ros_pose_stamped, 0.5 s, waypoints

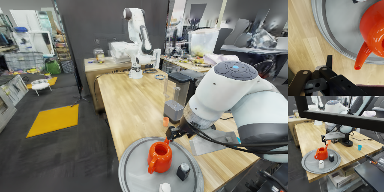R 428 391 141, 32 -7 -95, 22 97 0, 78. Camera 204 675 531, 77 -40 -50, -45 -89 1
pose: {position: {x: 0.4282, y: 0.3905, z: 0.1410}, orientation: {x: 0.111, y: 0.980, z: -0.016, w: 0.163}}
gripper: {position: 0.0778}

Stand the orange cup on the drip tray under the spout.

pose: {position: {x: 0.5491, y: 0.3646, z: 0.1133}, orientation: {x: 0.412, y: 0.860, z: -0.135, w: 0.270}}
gripper: {position: 0.0771}
